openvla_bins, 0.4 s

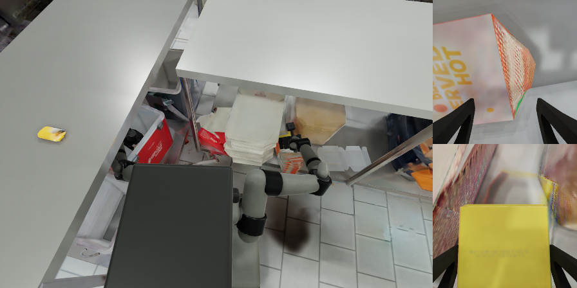R 419 -17 1332, -7 -8 99, 98 -17 6, 84. L -487 12 1350, -8 54 84, -54 68 -49, 61. Camera 1449, -2 -47 -88

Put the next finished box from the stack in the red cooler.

128 128 128 128 128 128 255 128 128 128 128 128 128 175
